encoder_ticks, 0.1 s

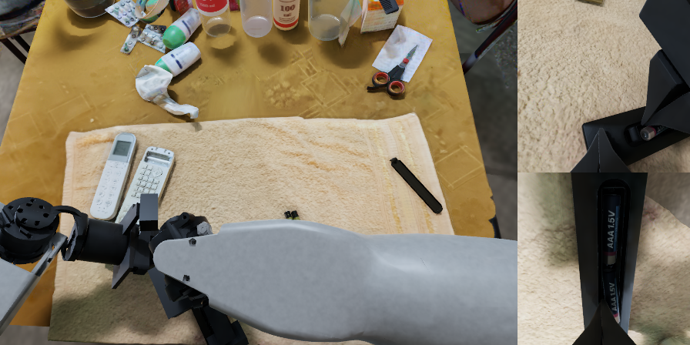R joints -52 -17 93 95 48 38 67, 368 158 31, -6 15 -99, -52 84 16, 0. L joints -5 42 -19 -97 10 24 68, 409 193 27, -3 -78 -63, -92 -23 32, 0. Camera 338 41 584, 35 6 -93, 5 -100 -5
1460,1853,3106,3129,2596,2482,2810,0,1996,2528,1834,945,2158,2321,2823,0

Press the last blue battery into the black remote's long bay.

1468,1845,3111,3136,2590,2485,2809,0,1993,2528,1829,949,2148,2328,2812,0
